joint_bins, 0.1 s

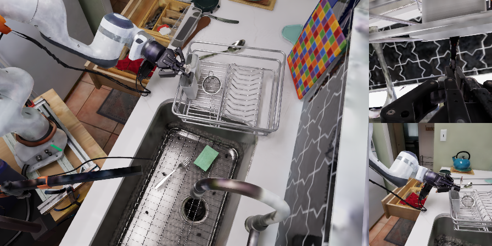R joints -54 1 43 -135 -102 114 150, 532 -311 412, 25 -95 -17, 95 20 24, 7. Camera 149 -723 1135, 30 34 -89, 74 -67 0

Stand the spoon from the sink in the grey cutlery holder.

129 130 128 128 127 127 129 1
